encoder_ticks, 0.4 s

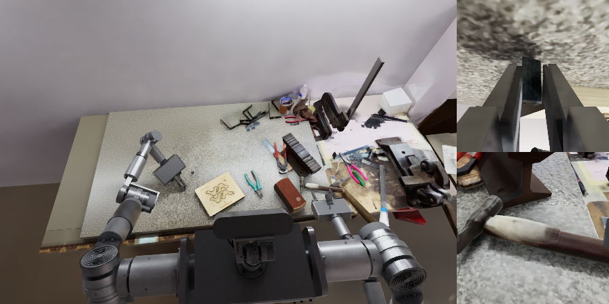R joints 60 -72 -77 -119 27 25 -7, 360 -416 85, 91 1 -41, 2 -100 2, 80. L joints -137 -86 117 -38 -60 105 -61, 482 275 23, -50 -50 -71, 70 -71 0, 10. Camera -95 45 1246, 53 -2 -85, -7 -100 -2
2732,1226,1168,696,2354,2334,1964,80,488,1064,3381,1619,1360,3244,1359,10

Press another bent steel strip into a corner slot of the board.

2735,1226,1170,693,2354,2340,1964,80,485,1061,3385,1632,1364,3238,1369,0
